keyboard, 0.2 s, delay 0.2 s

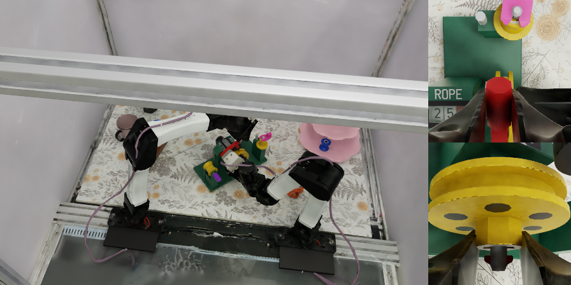R 98 1188 831, -33 32 89, 70 -54 46, 32. L 114 1067 877, 59 71 39, 55 0 -84, 18. Camera 1262, 0 78 62, 100 0 0

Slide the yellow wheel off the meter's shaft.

R> x32 L> x18
